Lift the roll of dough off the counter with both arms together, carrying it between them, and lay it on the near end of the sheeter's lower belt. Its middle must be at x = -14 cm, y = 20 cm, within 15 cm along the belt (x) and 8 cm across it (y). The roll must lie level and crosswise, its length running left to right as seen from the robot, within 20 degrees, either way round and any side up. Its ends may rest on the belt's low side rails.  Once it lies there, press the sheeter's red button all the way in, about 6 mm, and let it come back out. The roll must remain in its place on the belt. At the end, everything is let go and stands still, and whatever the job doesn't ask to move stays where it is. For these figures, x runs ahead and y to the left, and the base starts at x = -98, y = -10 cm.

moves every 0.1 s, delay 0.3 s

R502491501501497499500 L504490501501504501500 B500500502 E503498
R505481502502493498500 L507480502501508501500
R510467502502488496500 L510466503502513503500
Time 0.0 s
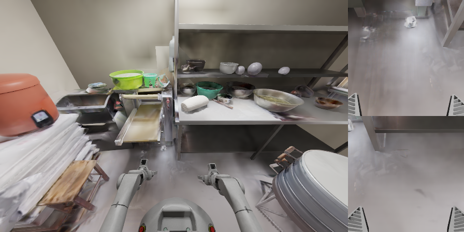C536 R560718344502589546600498499119e548608230 L445714351500587550600500499119e433609233 E500536

R514458502503485494500 L511457504503516505500
R517449503504482492500 L513448504503519505500
R517447502504481492500 L513445504503521505500
R518445503504480492500 L513443507504522506500
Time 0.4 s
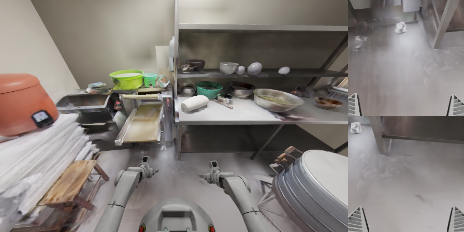C536 R561707346499587550599495511119e555608226 L450703353506585552599502486119e428607233 E500536

R519445503504480492500 L513441510505522506500
R520445504504480492500 L515441511505521506500
R517447504504481492500 L518442511504521506500
R518446505504480492500 L521442512504522505500
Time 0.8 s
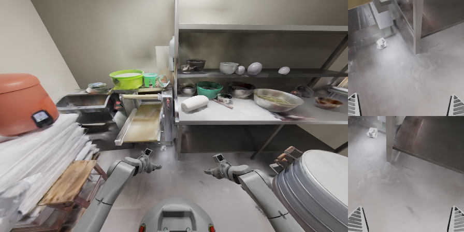C536 R566688347493584553593487533119e572606222 L458685354516584552592507461119e415604236 E500536

R517446506504479493500 L521441515505522505500
R518448507504479493500 L524443516506521506500
R518451506504480493500 L527444517506521506500
R520452506504480493500 L530446518505521506500
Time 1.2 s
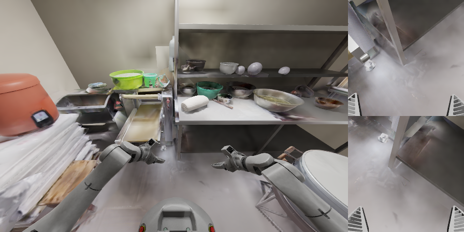C536 R574666350487582556580475555119e595597222 L467663356526583550575515436119e400594250 E500536

R523456506503479493500 L531445521506520506500
R526459507503479493500 L534446525506520505500
R529460509504480493500 L538447525506521504500
R533462512504480494500 L542450528507521504500
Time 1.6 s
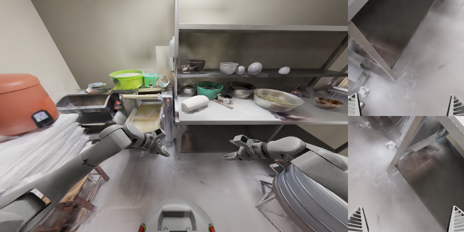C536 R584641355478579557556462574119e612582224 L482641359537582543547523415119e391577273 E500536

R536463514504480494500 L545453528507521504500
R538464518505482494500 L546458528507519503500
R538467519505483494500e516470531 L546461527507518503500
R531474516504487495500e514470527 L537471520505515502500e522471529
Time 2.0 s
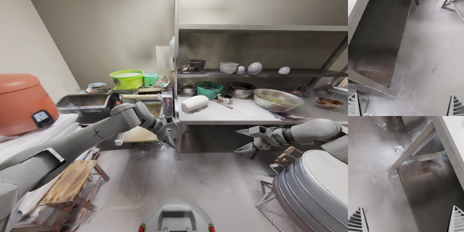C536 R595627358471579554533455583119e619574228 L496628364544583535521528406119e393562291 E500536

R525481511503490495500 L529476516504511501500
R512490506501494498500 L515487508502506501500
R503494504 L507493503
R499497501 L501497502
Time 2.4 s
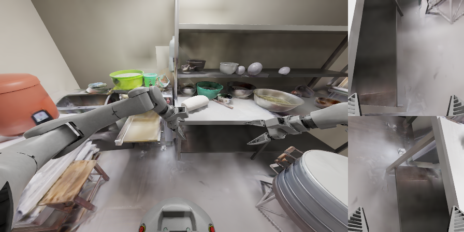C536 R610614364464579551508449585119e625564239 L514615372548583528495535406119e402549306 E500536

hold
hold
hold
hold
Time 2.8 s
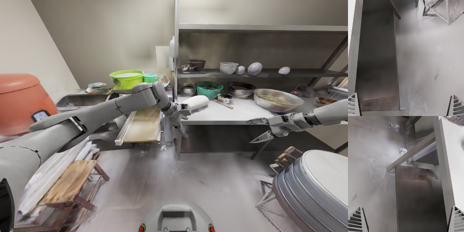C536 R612613365463579550505448585119e626561243 L517613373549583527491536407119e405546309 E500536

hold
B503496503
B505492506
B508488509
B510484510
B512482511
B513481511
B513481511
B514481511
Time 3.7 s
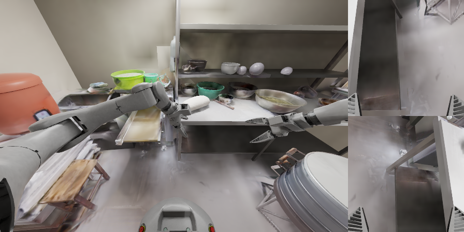C536 R612612365463579550505448585119e625561242 L517613373549583528491536407119e405546309 E500536

B514481510
B514481510
B513481510
B513481511
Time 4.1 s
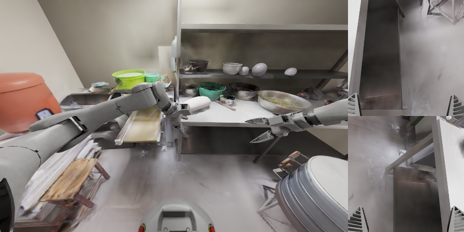C536 R612612365463579550505448585119e625561242 L517612373549583528491536407119e405546309 E500536

B513481511
B513481511
B513481511
B514481511
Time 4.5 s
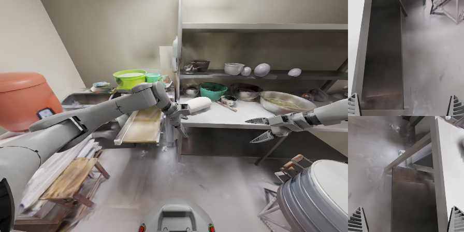C536 R612612365463579550505448585119e625561242 L517612373549583528491536407119e405546309 E500536

B514481511
B514481511
B513481510
B513481510
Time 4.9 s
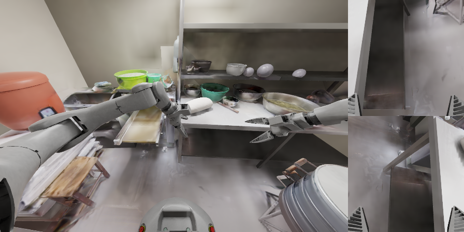C536 R612612365463579550505448585119e625561242 L517612373549583528491536407119e405546309 E500536

B513481511
B513482511
B513481511
B513481511
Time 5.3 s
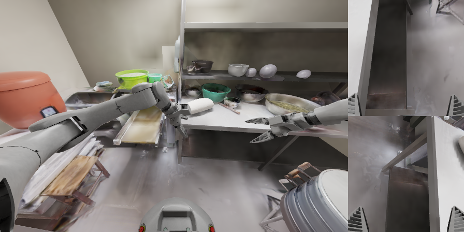C536 R612612365463579550505448585119e625561242 L517612373549583528491536407119e405546309 E500536

B513481511
B513481510
B513481510
B513481510
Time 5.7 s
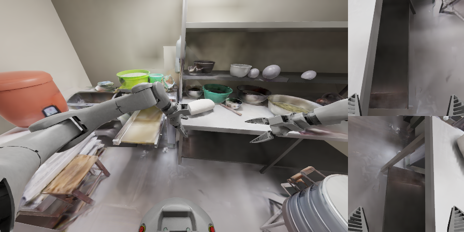C536 R612612365463579550505448585119e625561242 L517612373549583528491536407119e405546309 E500536

B513481511
B514481511
B514481511
B514481511
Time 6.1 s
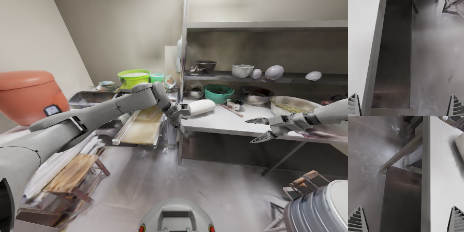C536 R612612365463579550505448585119e625561242 L517612373549583528491536407119e405546309 E500536

B513481511
B513481511
B513481511
B513481510
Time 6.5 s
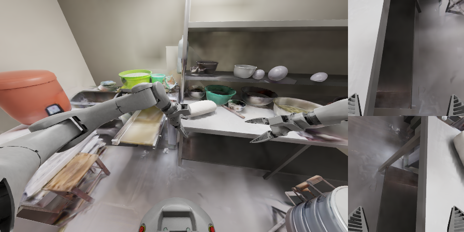C536 R612612365463579550505448585119e625561242 L517612373549583528491536407119e405546309 E500536

B513481510
B513481510
B513481511
B513481511
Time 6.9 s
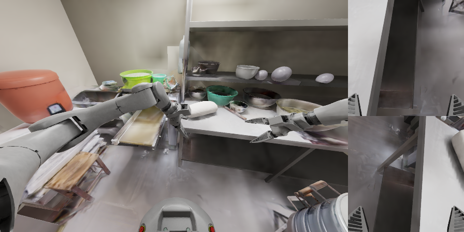C536 R612612365463579550505448585119e625561242 L517612373549583528491536407119e405546309 E500536

B513481511
B513481511
B513481511
B513481511
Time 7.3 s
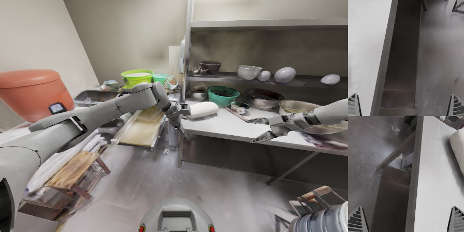C536 R612612365463579550505448585119e625561242 L517612373549583528491536407119e405546309 E500536

B513481511
B513481510
B513481510
B513481511
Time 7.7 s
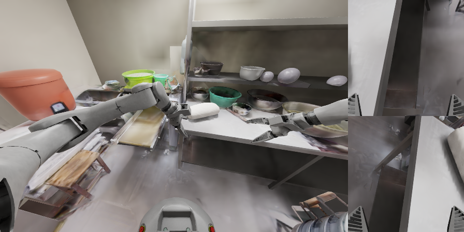C536 R612612365463579550505448585119e625561242 L517612373549583528491536407119e405546309 E500536

B513481511
B513480511
B513480511
B513480511
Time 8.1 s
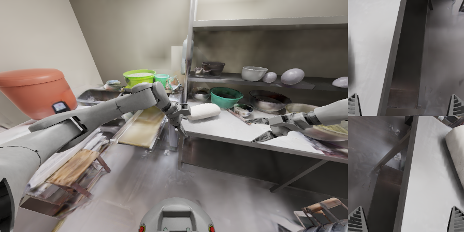C536 R612612365463579550505448585119e625561242 L517612373549583528491536407119e405546309 E500536

B513481510
B513481510
B513481510
B513481511
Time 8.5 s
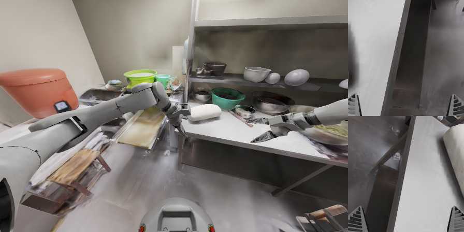C536 R612612365463579550505448585119e625561242 L517612373549583528491536407119e405546309 E500536

B513481511
B513481511
B513481511
B513480511
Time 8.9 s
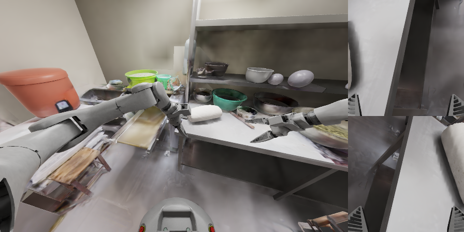C536 R612612365463579550505448585119e625561242 L517612373549583528491536407119e405546309 E500536

B513480511
B513480510
B513480510
B513481510
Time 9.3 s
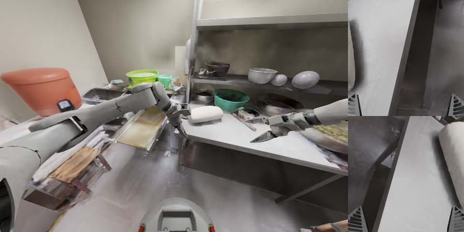C536 R612612365463579550505448585119e625561242 L517612373549583528491536407119e405546309 E500536

B513481511
B513481511
B513481511
B513481511
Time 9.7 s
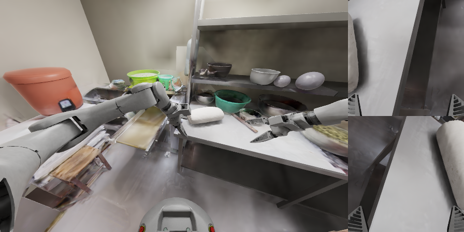C536 R612612365463579550505448585119e625561242 L517612373549583528491536407119e405546309 E500536

B513481511
B512480511
B512480510
B512480510
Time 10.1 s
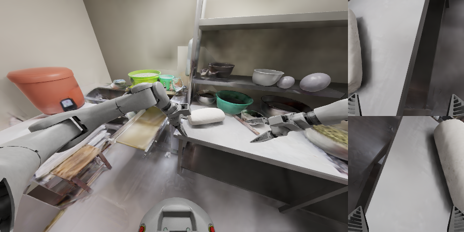C536 R612612365463579550505448585119e625561242 L517612373549583528491536407119e405546309 E500536

B513480511
B513481511
B513481511
B513481511
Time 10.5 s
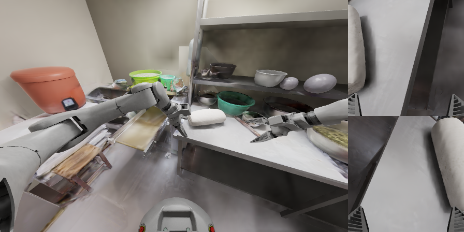C536 R612612365463579550505448585119e625561242 L517612373549583528491536407119e405546309 E500536

B513481510
B513480510
B513480510
B512480511
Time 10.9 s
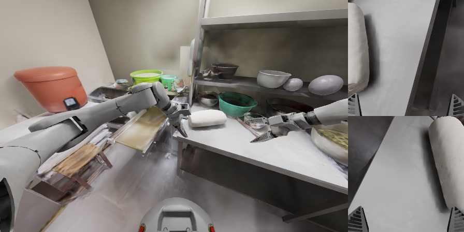C536 R612612365463579550505448585119e625561242 L517612373549583528491536407119e405546309 E500536

B512481511
B512481511
B512481511
B513481511
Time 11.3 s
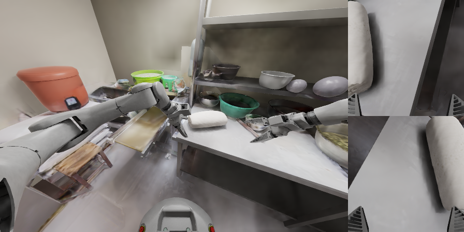C536 R612612365463579550505448585119e625561242 L517612373549583528491536407119e405546309 E500536

B513480511
B513480510
B513480510
B513480510
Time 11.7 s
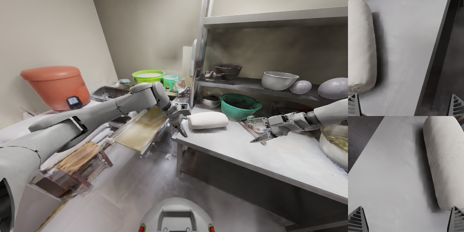C536 R612612365463579550505448585119e625561242 L517612373549583528491536407119e405546309 E500536

B512481511
B512481511
B512481511
B512481511
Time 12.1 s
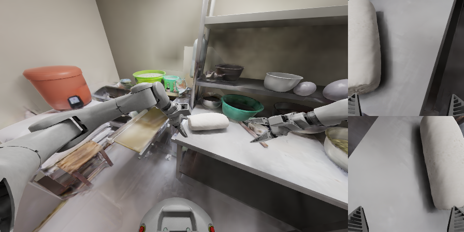C536 R612612365463579550505448585119e625561242 L517612373549583528491536407119e405546309 E500536

B513480511
B513480511
B513480511
B513480510
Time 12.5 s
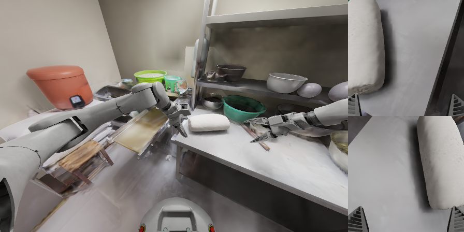C536 R612612365463579550505448585119e625561242 L517612373549583528491536407119e405546309 E500536

B512480510
B512480510
B512481511
B512481511
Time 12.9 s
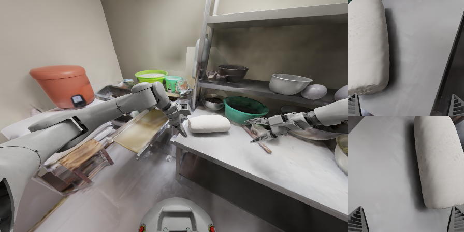C536 R612612365463579550505448585119e625561242 L517612373549583528491536407119e405546309 E500536

B513481511
B513480511
B513480511
B512480511
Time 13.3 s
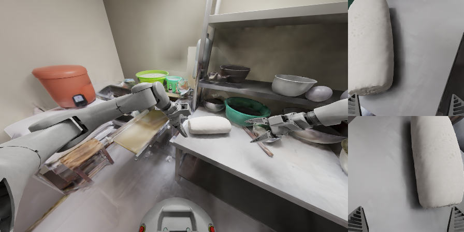C536 R612612365463579550505448585119e625561242 L517612373549583528491536407119e405546309 E500536

B512480510
B512480510
B512481510
B512481511
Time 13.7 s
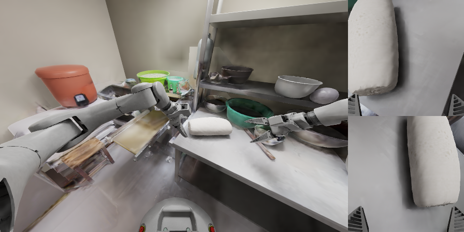C536 R612612365463579550505448585119e625561242 L517612373549583528491536407119e405546309 E500536

B513481511
B513480511
B513480511
B512480511
